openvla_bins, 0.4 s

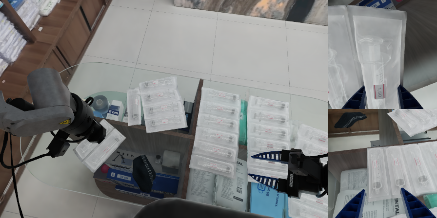R 259 164 620, -78 0 63, 31 -87 38, 47. L -216 78 715, 6 35 93, -76 -59 27, 36. Camera 730, 0 -41 -91

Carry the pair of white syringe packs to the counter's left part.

125 133 130 126 126 122 113 128 132 138 128 128 128 72
